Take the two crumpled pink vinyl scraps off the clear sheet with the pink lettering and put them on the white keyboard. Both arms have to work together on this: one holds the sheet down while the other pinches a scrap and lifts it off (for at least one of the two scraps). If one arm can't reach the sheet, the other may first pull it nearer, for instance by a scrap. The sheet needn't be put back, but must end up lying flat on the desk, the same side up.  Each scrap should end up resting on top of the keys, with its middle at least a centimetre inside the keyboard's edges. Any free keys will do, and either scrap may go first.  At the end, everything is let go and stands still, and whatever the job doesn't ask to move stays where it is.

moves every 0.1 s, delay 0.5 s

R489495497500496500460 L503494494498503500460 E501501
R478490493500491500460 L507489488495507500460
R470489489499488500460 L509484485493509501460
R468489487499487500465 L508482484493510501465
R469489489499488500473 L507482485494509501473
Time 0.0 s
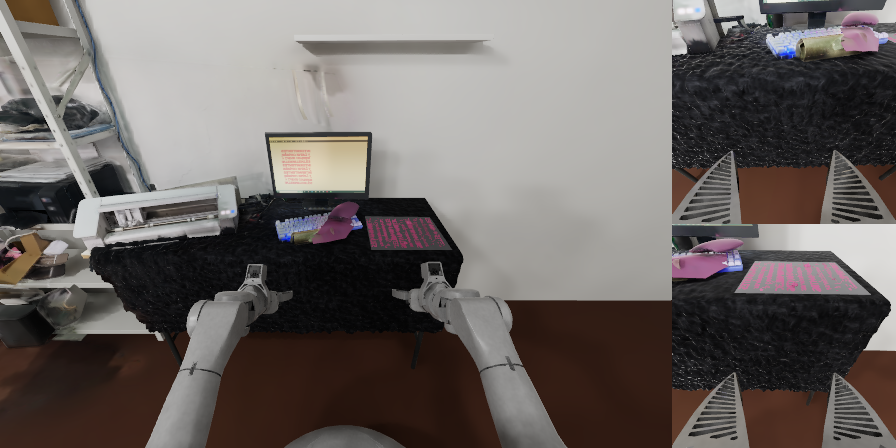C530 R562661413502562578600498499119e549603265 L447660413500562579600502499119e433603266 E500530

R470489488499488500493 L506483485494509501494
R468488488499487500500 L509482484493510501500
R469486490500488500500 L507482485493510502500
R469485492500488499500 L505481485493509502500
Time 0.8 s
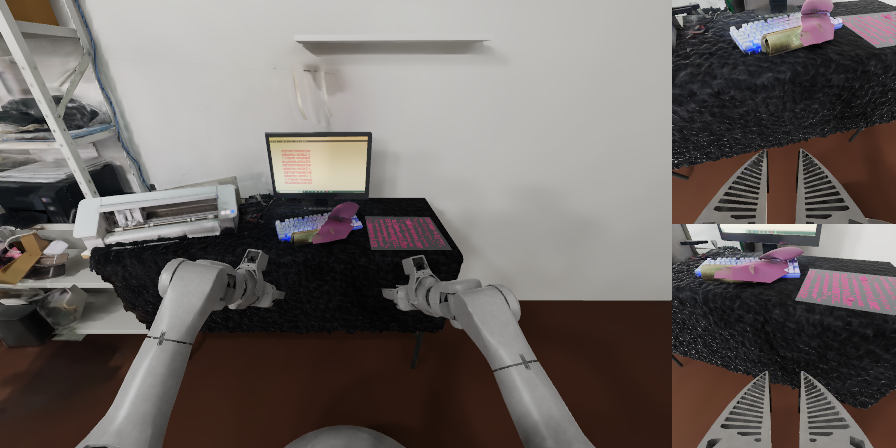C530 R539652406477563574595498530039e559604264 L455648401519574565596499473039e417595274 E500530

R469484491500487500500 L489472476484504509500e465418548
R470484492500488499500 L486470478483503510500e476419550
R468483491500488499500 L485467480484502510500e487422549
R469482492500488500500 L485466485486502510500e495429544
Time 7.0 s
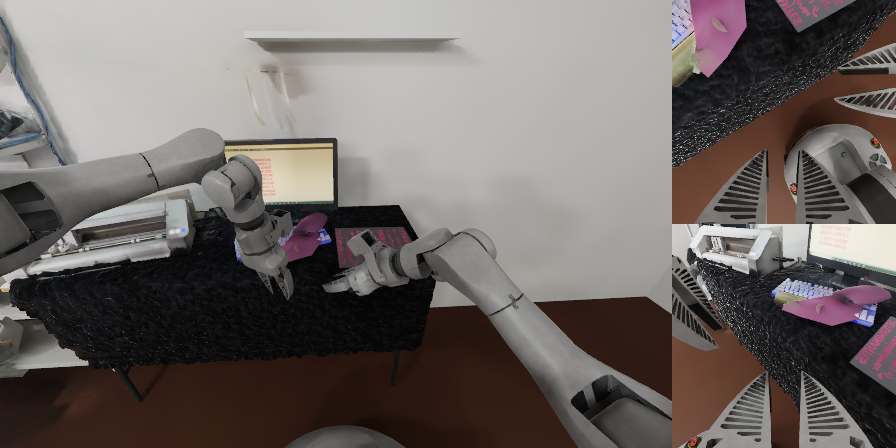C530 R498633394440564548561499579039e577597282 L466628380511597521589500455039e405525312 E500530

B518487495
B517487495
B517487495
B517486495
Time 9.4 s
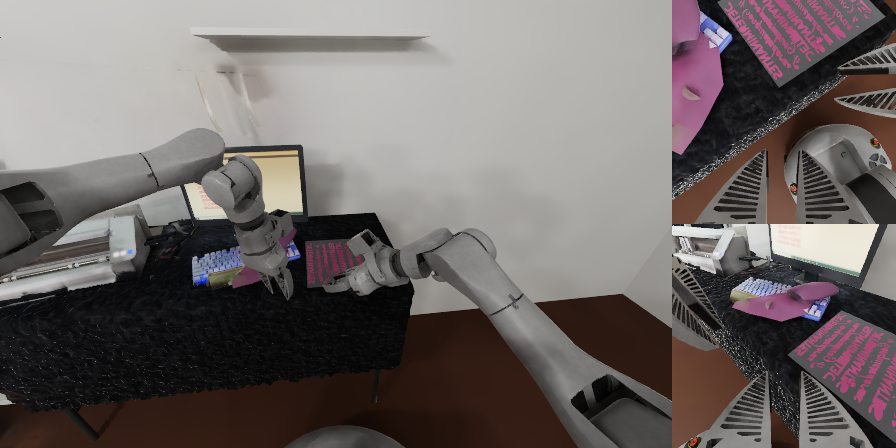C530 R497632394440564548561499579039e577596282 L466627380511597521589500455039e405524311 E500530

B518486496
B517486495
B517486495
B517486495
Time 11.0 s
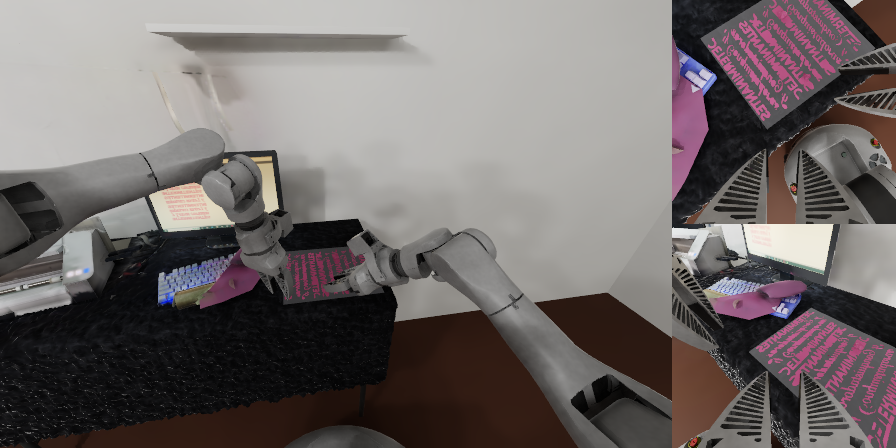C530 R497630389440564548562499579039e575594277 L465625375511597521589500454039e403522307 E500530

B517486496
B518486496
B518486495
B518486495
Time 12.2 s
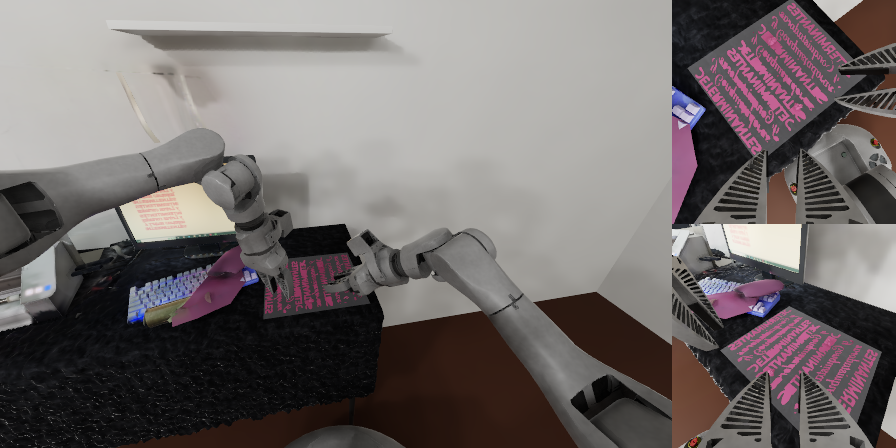C530 R496634392440564548561499579039e576597280 L465629377511597521589500455039e404526309 E500530

B518487495
B518487495
B517487495
B517486495
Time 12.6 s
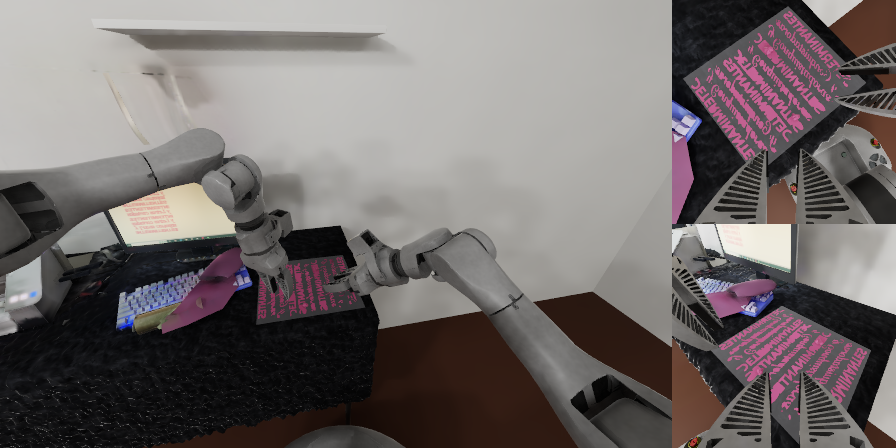C531 R496632395440564548561499579039e575596283 L464627381511597521589500455039e403525313 E500530

B517486495
B518486495
B514489497
B510493498
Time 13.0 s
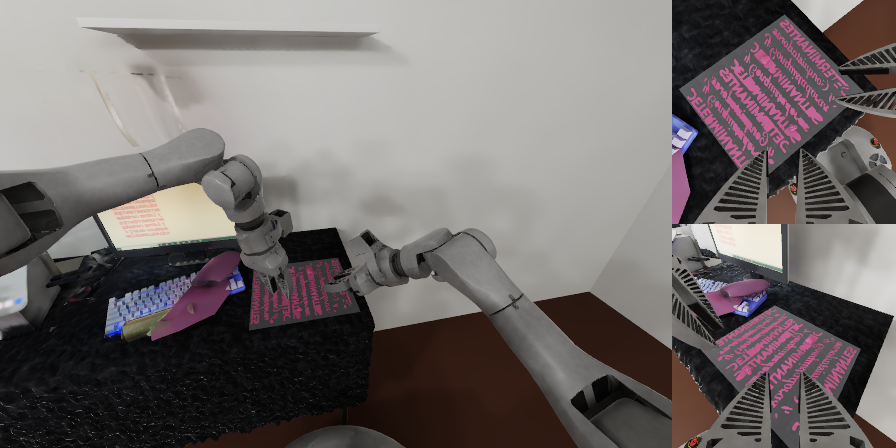C530 R497630395440564548561499579039e577594283 L465625380511597521589500455039e405522312 E500530

B506495499
hold
hold
hold
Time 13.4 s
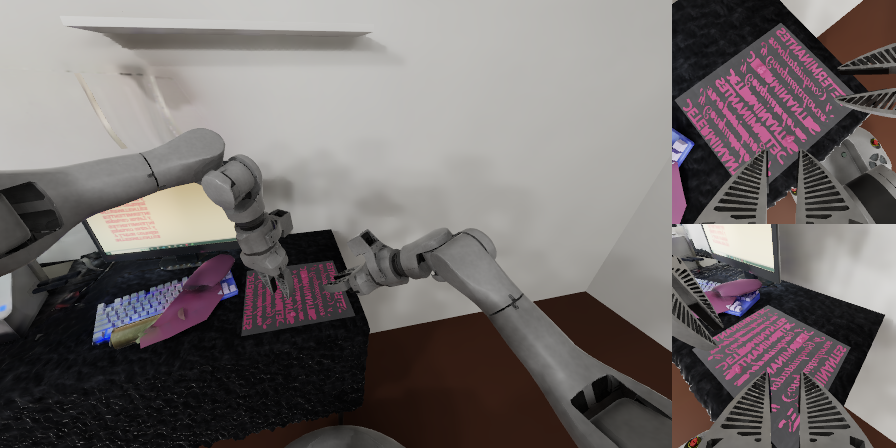C531 R499634393440564548562499579039e577597281 L467629379511597521589500454039e405526311 E500530

hold
R498512507500499500500 L501506500
R495525513 L503513500
R494528516 L505517500
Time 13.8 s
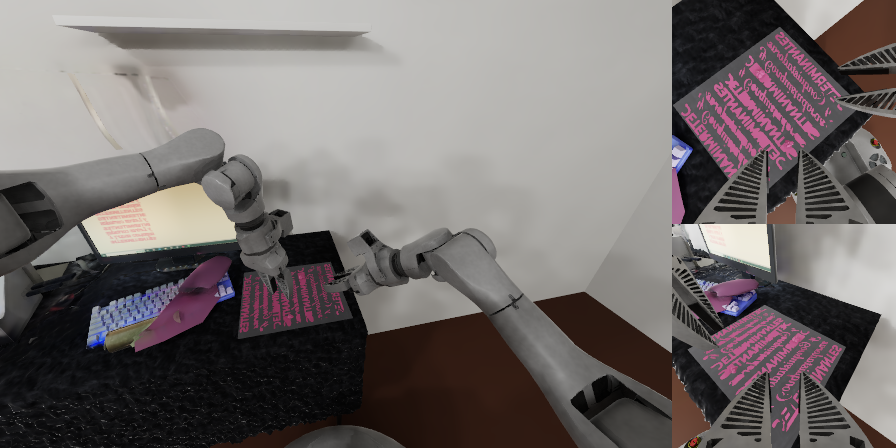C531 R499631394440564548561499579039e578595282 L468626379511597521589500455039e407524311 E500530

R495524515 L505517500e506495504
R497519513 L505515499e506490505
R498514510 L504503505
R499510507 L503505505
R499507505 L502510501500501501500
R500505504 L503512499e506495504
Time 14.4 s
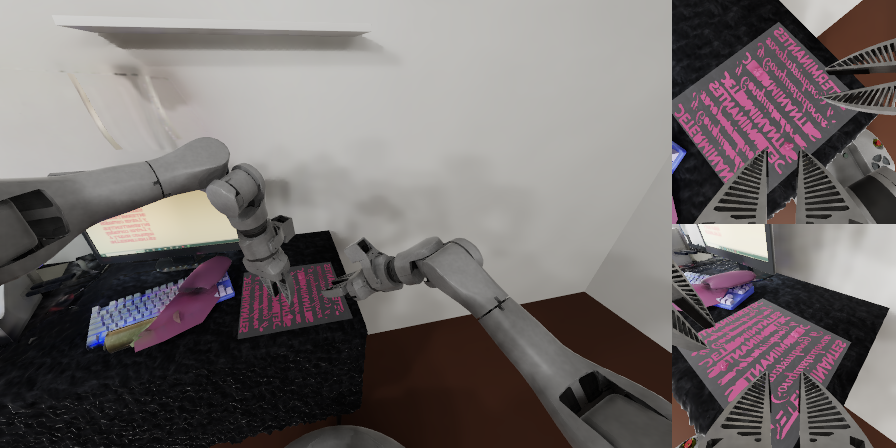C531 R497640398439564547560499580039e577595283 L468632379510597520589500455039e407525311 E500530

R500504504 L503510499e505492504
R500503503 L503501505
R500503502 L502501503
R500504502 L501505500
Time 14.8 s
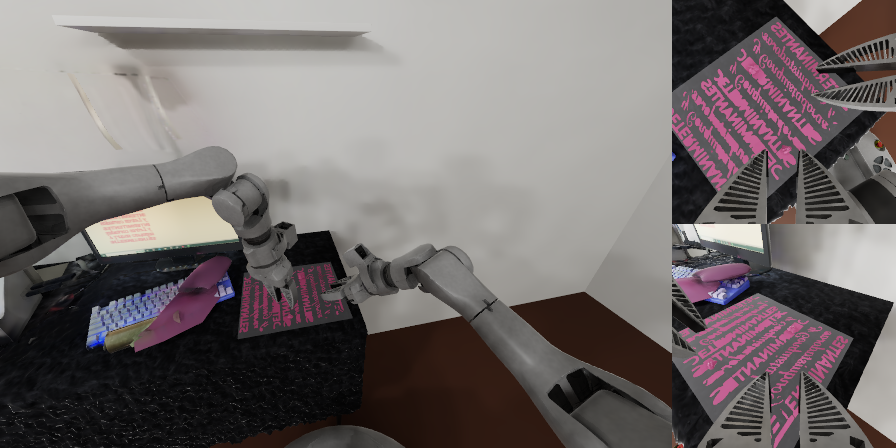C531 R496646401439564547561500580039e574595284 L470636380510597521589500454039e409523313 E500530

R500505502 L502506500
R501505501 L502507499e503496502
R501504501 L501505499e503495502
R501503500 L502498504
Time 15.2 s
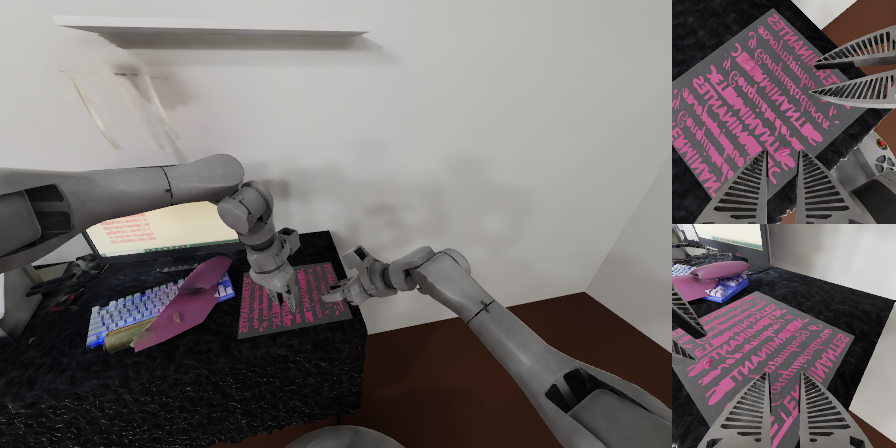C531 R496648401439564547561499580039e574595284 L470639380510597520589501454039e411522314 E500530

R501503500 L502498502
R500502500
R500502500
hold
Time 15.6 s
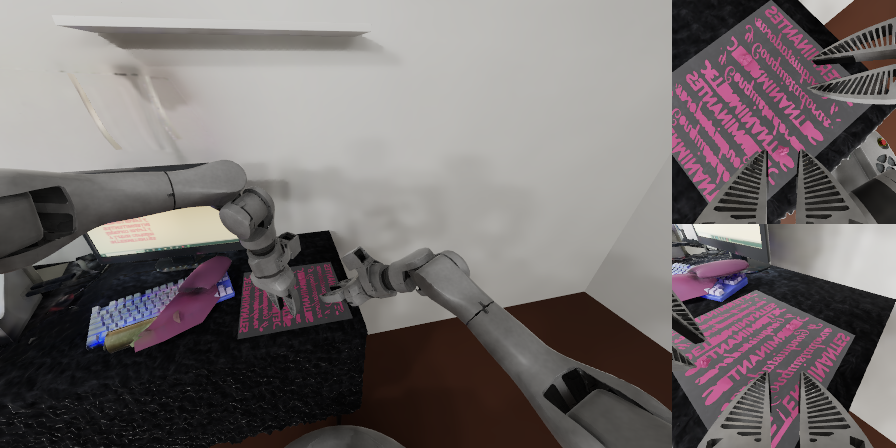C531 R496649402439564547561499580039e574595284 L470642379510598520589500454039e411523315 E500530

hold
hold
hold
R500502499 L499509501
R500503499 L499517502
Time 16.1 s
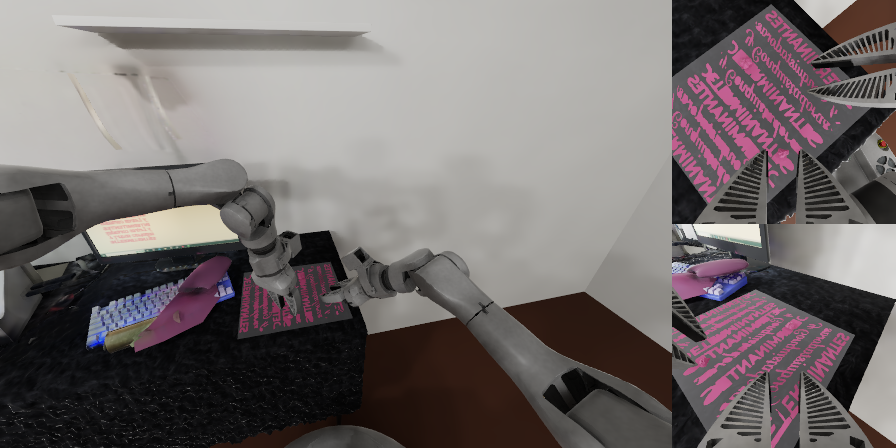C531 R496649402439564547561499580039e574595284 L471641380510597520589500454039e412522315 E500530

R501502499 L501518500500499499500
R501502499 L502513499
R501502499 L501510498
R501502499 L500509498
R501502499 L500506499499500500495
R501502499 L500503499499500500495
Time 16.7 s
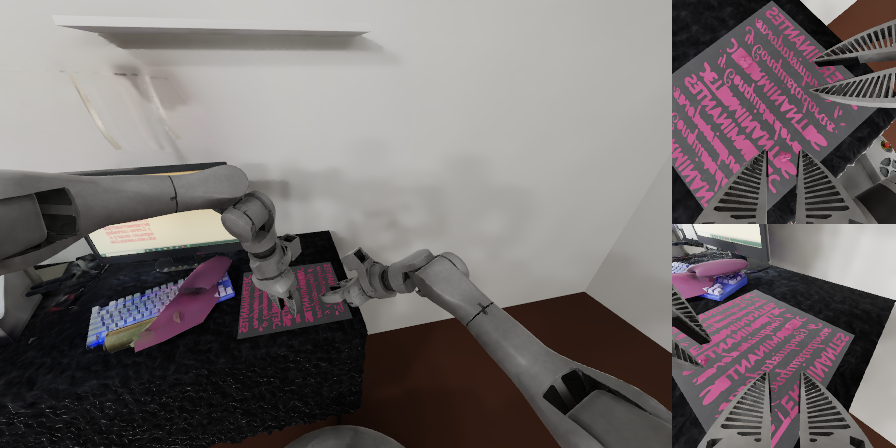C531 R496649402439563548560498580039e574595283 L471645381510597521589501454039e412524315 E500530

R501502499 L500502499500500500495
L500501498500500500495
L500501498500500500495
L499501498499500500495
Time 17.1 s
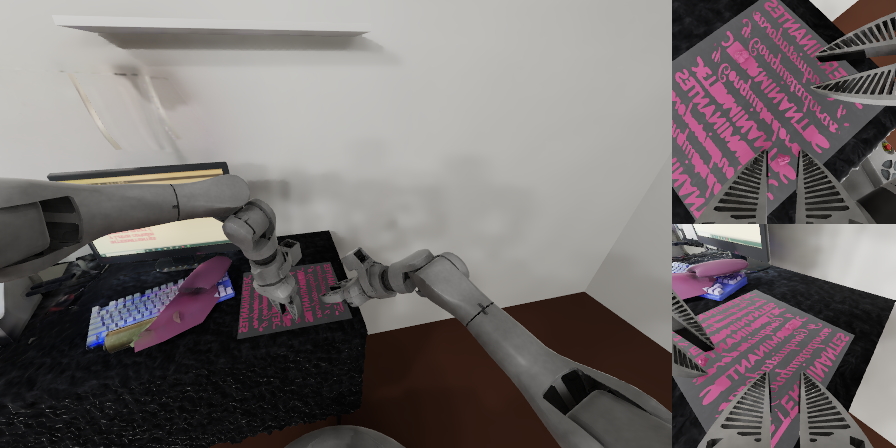C531 R496649402439563548560498580039e574595283 L471648381511597521589500455038e412525315 E500530

L499501499499500500495
L499501499500500501495
L500501498500500501495
L501501498500500500495
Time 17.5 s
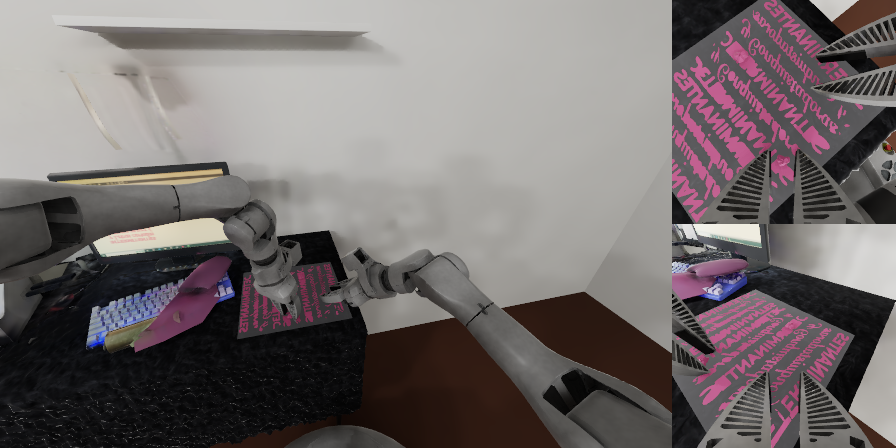C531 R496649402439563548560498580039e574595283 L471648381511597521589500455030e412526315 E500530

L501501498500500500495
L500501499500500500495
L499501499500500500495
L499501499500500500495
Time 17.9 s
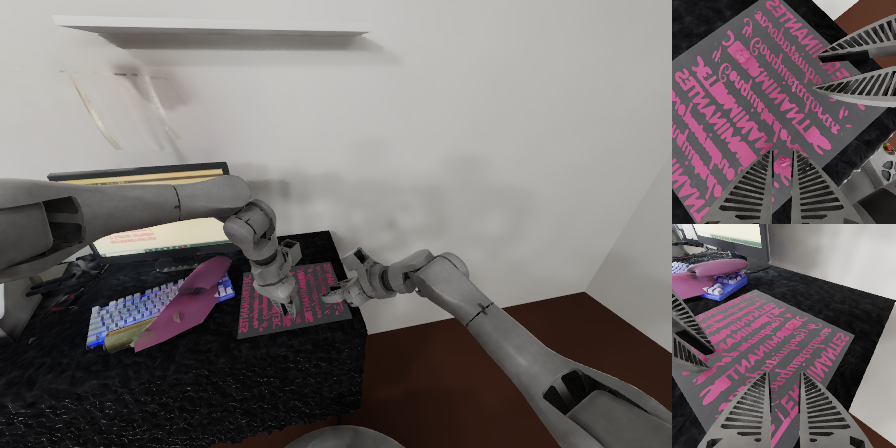C531 R496649402439563548560498580039e574595283 L471649381510597521589501455023e413526315 E500530

L499500500500500500495
L499500500500500500495
L499500499500500500495
L499500499500500500495
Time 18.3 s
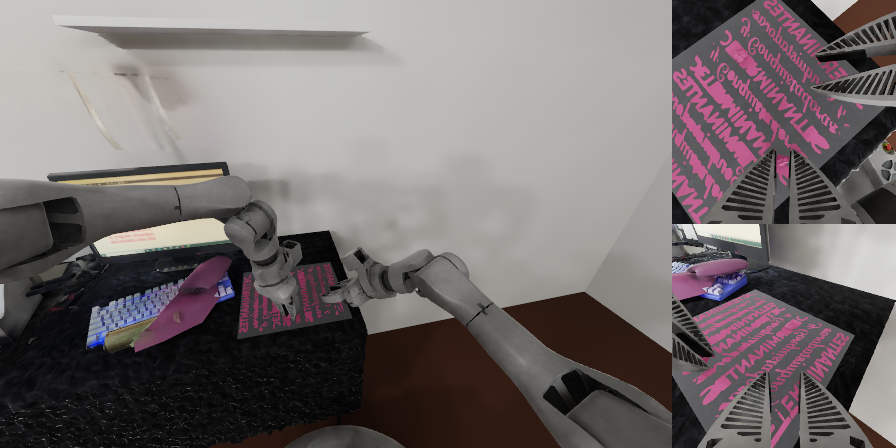C531 R496649402439563548560498580039e574595283 L471649381511597521589500455016e413526315 E500530

L499497499500500500508
L499493500
L500487500
L500484500
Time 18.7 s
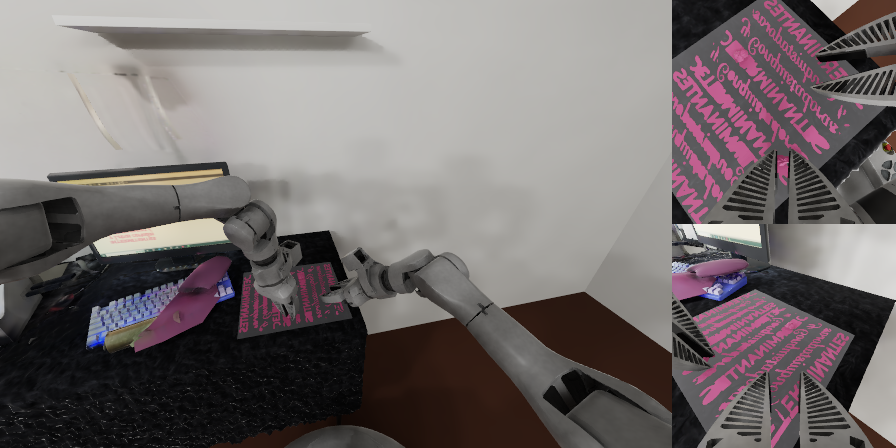C531 R496649402439563548560498580039e574595283 L471649381511597521589500455015e412526315 E500530

L500484501
L500489502e501489501
L500491502e502490501
L502489504
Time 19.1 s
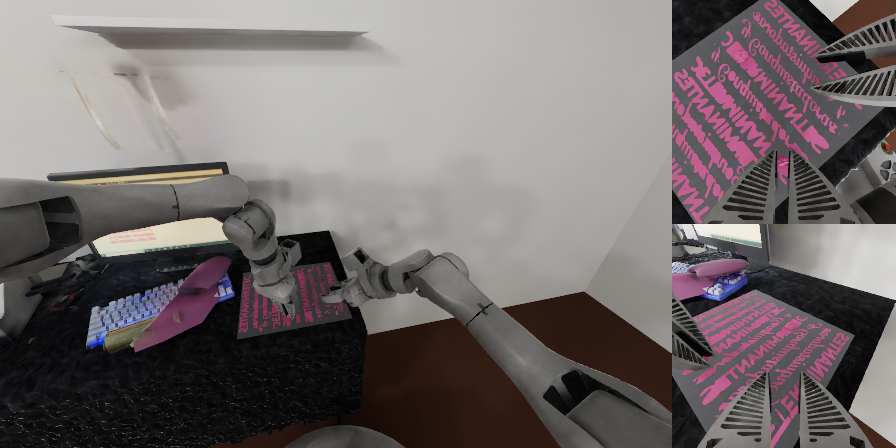C531 R496649402439563547560499580039e574595283 L471648380511597521589500455015e412525315 E500530

L503489503
L501491503
L501492502
L500492501
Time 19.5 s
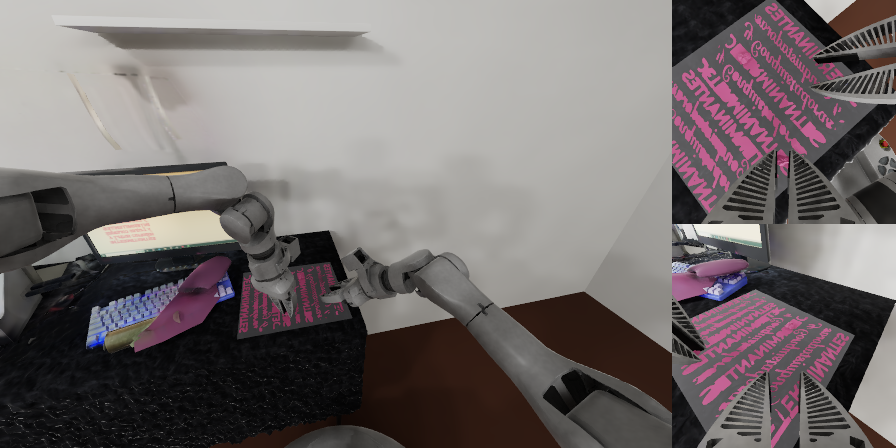C531 R496649402439563547560499580039e574595283 L470644379510597520589500455015e412522315 E500530

L500492501
L500494501
L501496501
L501497501
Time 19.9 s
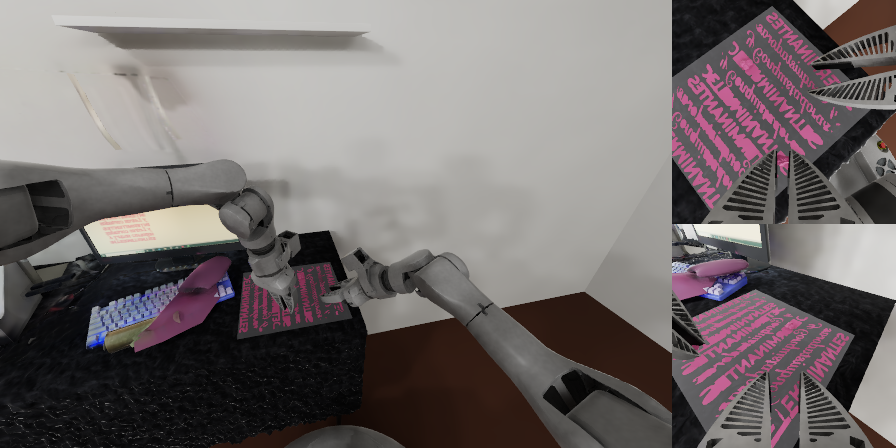C531 R496649402439563547560499580039e574595283 L471641380511597521589500455015e411520315 E500530

L501497501
L501497501
L501497501
hold
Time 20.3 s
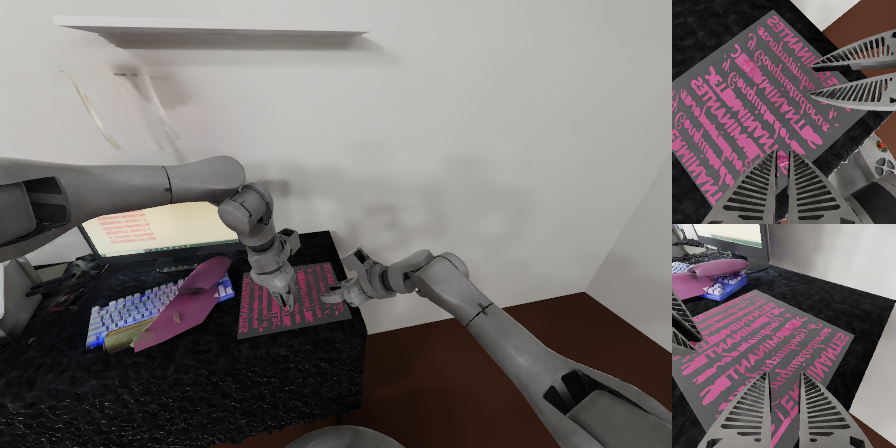C531 R496649402439563547560499580039e574595283 L471640380511597521589500455015e411519315 E500530

hold
hold
hold
hold
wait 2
